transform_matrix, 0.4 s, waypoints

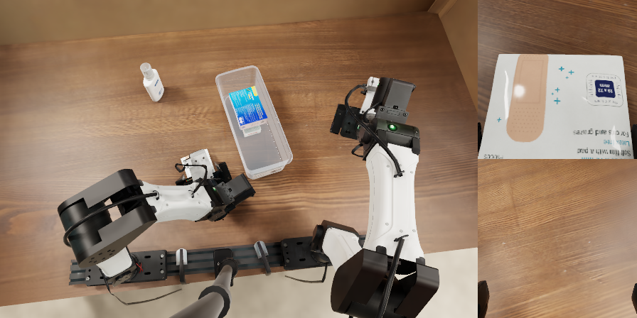R 279 -352 180, 54 -19 -82, -34 -94 -1, 94. L 237 53 28, 72 25 -65, 32 -95 -1, 95. Camera -39 -44 858, 35 -2 -94, -8 -100 -1
right matrix: 0.773 -0.339 0.536 0.279 -0.282 -0.941 -0.188 -0.352 0.568 -0.005 -0.823 0.180; gripper: 0.094
left matrix: 0.617 0.319 0.719 0.237 0.197 -0.948 0.251 0.053 0.762 -0.014 -0.648 0.028; gripper: 0.095

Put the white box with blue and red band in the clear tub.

right gripper: 0.095
left matrix: 0.617 0.319 0.720 0.237 0.196 -0.948 0.251 0.053 0.762 -0.014 -0.647 0.029; gripper: 0.065
